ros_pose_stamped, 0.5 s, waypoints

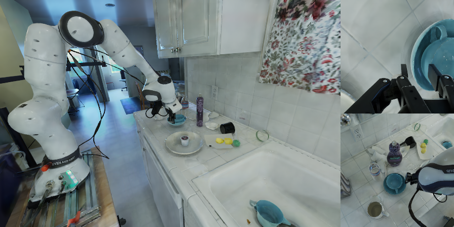R 612 50 77, 32 34 -88, 62 63 47, 36. Camera 158 -687 486, 47 80 -38, 85 -53 -7
pose: {position: {x: 0.6120, y: 0.0501, z: 0.0767}, orientation: {x: 0.368, y: 0.898, z: 0.224, w: 0.088}}
gripper: {position: 0.0361}

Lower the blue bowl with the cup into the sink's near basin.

pose: {position: {x: 0.6255, y: 0.0641, z: 0.0349}, orientation: {x: 0.368, y: 0.898, z: 0.225, w: 0.089}}
gripper: {position: 0.0230}
